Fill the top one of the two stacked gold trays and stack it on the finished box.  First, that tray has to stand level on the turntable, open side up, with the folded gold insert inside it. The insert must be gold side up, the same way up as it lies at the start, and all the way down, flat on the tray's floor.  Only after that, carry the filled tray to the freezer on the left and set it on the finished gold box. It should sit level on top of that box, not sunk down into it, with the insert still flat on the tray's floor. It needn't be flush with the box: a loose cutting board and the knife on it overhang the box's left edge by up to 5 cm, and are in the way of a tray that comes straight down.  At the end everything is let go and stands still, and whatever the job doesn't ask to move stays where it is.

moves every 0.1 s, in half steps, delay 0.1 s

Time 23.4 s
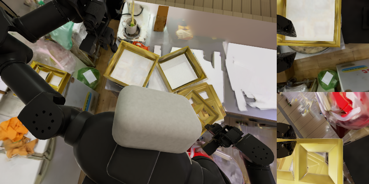C578 R609714239511599509434500575002e602617158 L460663346500600500409500541035e394597310

R499440502
R499430502
R501434504
R502446501
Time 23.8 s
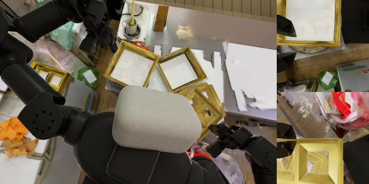C578 R609703239511599509434500575002e601617157 L460663346500600500409500541035e394597310

R500472500
R498490501
hold
hold
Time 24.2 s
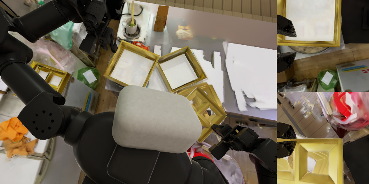C578 R609698239511599509434500575002e601616156 L460663346500600500409500541035e394597310

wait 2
R501498502e502498501
R503494512e511494509
R507490523500498500499e522486521
R512484536501496498499e532480531
R516478548501494498499e539474541
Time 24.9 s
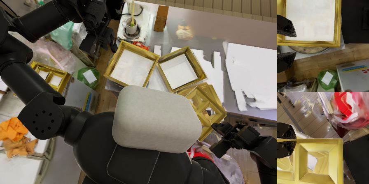C578 R610696243511599510433500574002e605613160 L460663346500600500409500541035e394597310

R513474559501494498499e546466553
R512468571501494498499e550460565
R506464579501492498499e551456577
R500460589501490498499e547452586
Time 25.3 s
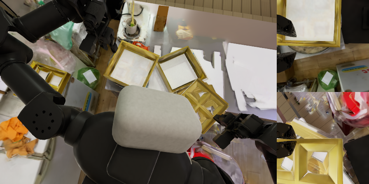C578 R611689257511599511430500571002e614606172 L460663346500600500409500541035e394597310

R489458599501490498499e542448598
R479456608501490498499e537446608
R463458612501488498499e527446617
R451458614503488497499e516442622
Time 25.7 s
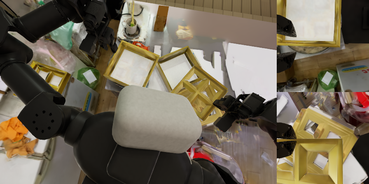C578 R606681278511599513425500566002e621595194 L460663346500600500409500541035e394597310

R437456616503488497499e503440626
R423460611501488498499e489444630
R406462610502486499499e476446634
R392466603502486499499e462450631
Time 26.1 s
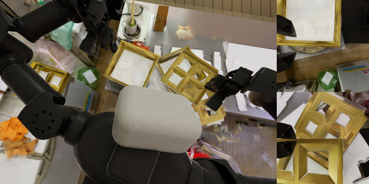C578 R590673300510598515419499559002e619584219 L460663346500600500409500541035e394597310

R385472593502488499499e451456626
R374478582500488500499e440462619
R367484567500488500499e430466611
R364490555500488500499e423472603
